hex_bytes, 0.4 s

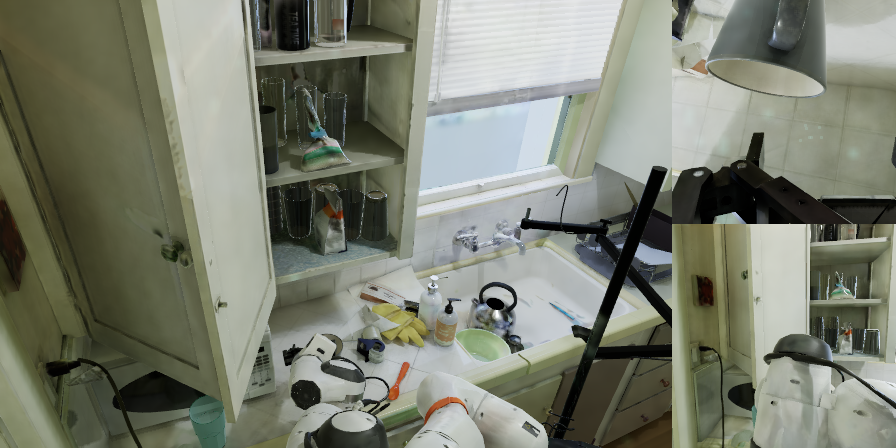R -74 1010 991, -2 45 89, -98 17 -11, 88. Camera 1154, 0 52 86, 100 0 0

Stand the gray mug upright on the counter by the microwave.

7FF7E67307F8802806001
